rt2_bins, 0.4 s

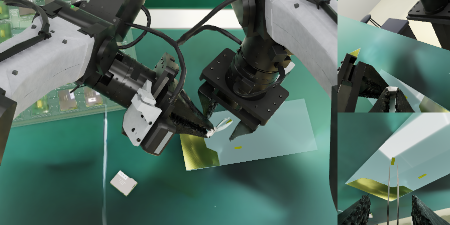R 260 -108 44, -29 24 -93, -64 -77 0, 43. L 234 -75 105, -41 -85 -33, -63 53 -56, 9. Camera -7 3 854, 33 -4 -94, -2 -100 4

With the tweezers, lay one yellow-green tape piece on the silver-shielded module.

0 126 126 129 128 126 128 140 128 128 128 132 136 132 255
